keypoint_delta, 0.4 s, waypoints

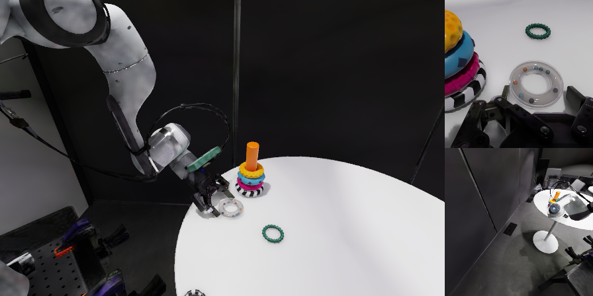R 8 519 543, 70 56 -44, -53 0 -85, 88. Camera 528, -1 48 88, 100 1 0

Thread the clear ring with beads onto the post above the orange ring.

R508497499500501501499502501
